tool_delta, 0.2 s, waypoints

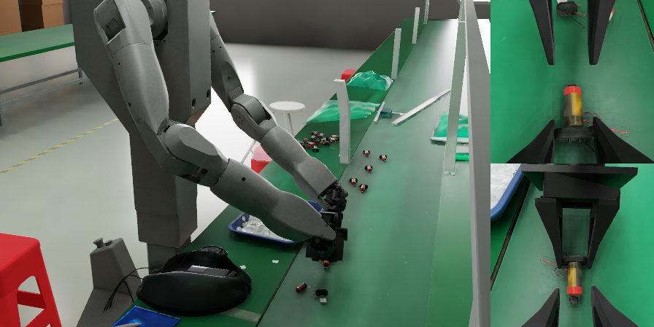R 238 816 1462, 17 64 75, 98 -1 -22, 27. L 250 856 1512, -22 54 -82, -97 -1 26, 32. Base. Camera 876, 0 34 94, 100 0 0

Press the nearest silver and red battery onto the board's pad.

R499498468499500501501 L508498457501500500468 B500500500
